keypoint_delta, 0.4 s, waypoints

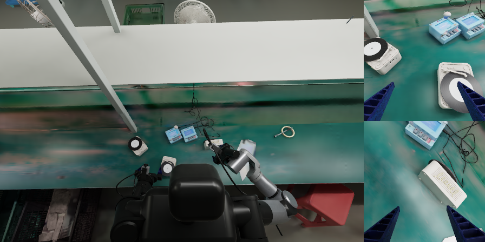R 207 1102 296, -29 86 42, 58 -19 79, 77. L -212 1110 202, 13 55 82, 99 1 -15, 103. Camera 1254, -2 90 43, 100 2 0

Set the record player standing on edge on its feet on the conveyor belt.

R491491551539517453490522470
